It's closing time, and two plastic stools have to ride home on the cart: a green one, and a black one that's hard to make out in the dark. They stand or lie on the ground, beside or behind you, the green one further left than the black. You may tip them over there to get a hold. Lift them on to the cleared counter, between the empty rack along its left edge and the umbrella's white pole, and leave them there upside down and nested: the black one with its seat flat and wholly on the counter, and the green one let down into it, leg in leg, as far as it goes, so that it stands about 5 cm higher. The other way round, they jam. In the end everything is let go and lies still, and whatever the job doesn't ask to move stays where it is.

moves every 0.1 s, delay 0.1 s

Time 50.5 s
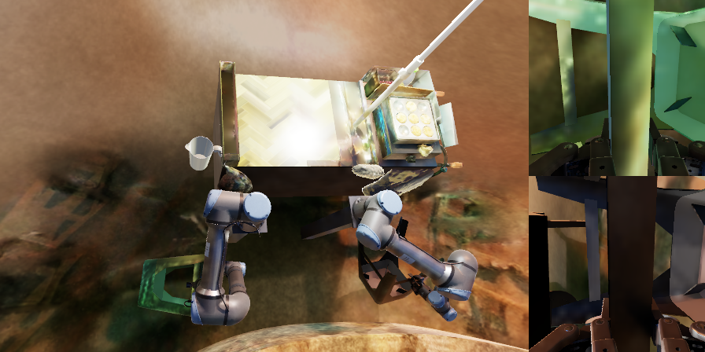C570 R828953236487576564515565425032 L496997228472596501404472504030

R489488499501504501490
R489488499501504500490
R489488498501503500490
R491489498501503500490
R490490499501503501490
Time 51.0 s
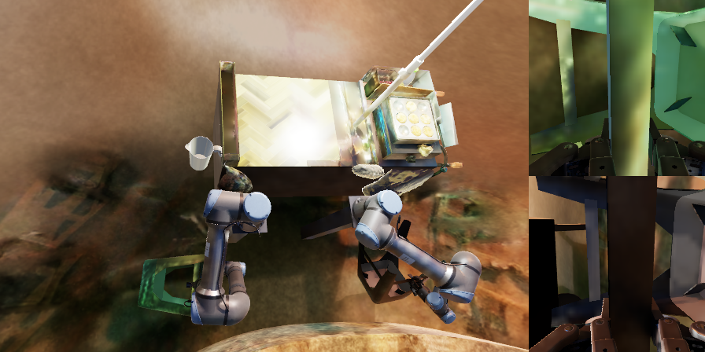C570 R823947235491575565510566426032 L496997228472596501404472504030

R490489499501504501490
R489488499501504500490
R489488498501504500490
R489488499501504500490
R489488498501504501490
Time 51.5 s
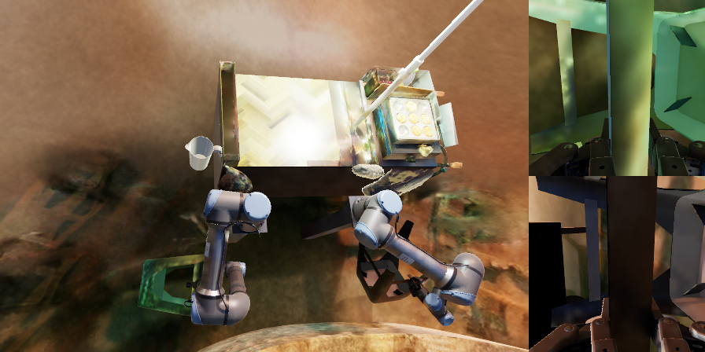C570 R818942234494574567506567426032 L496997228472596501404472504030

R489488499501504500490
R490489499500503500490
R490489499500503500490
R490488499501503501490
R488488498501504501490
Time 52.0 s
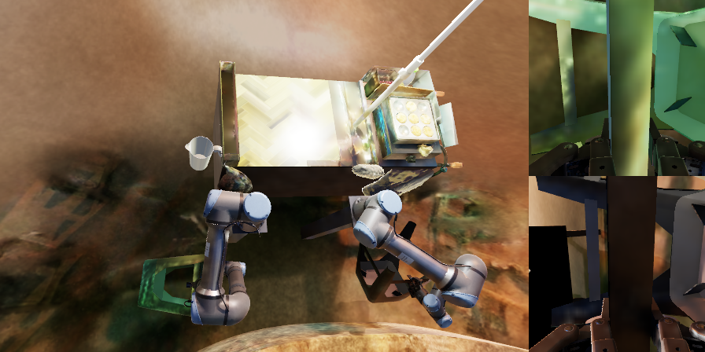C570 R814937234497573568502568427032 L496997228472596501404472504030

R488488499501504500490
R488488499500504500490
R489487499501504500490
R489488499501504501490
R490489498501504500490
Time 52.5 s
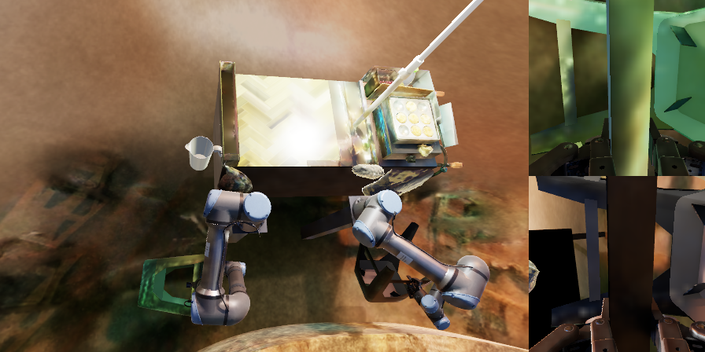C570 R809931233501572569497569428032 L496997228472596501404472504030

R490489499500504500490
R490488499501504500490
R489488499501504501490
R489488499501504501490
R488488499500504500490
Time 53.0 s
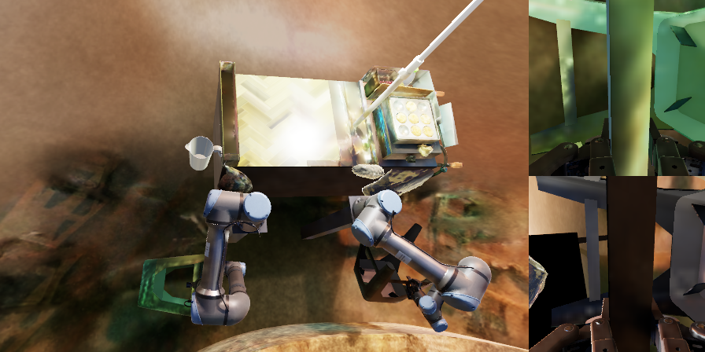C570 R804926233505572570492570429032 L496997228472596501404472504030

R489488499500504500490
R489488499501504500490
R490489499501504500490
R489489499501504500490
R489489499500504500490
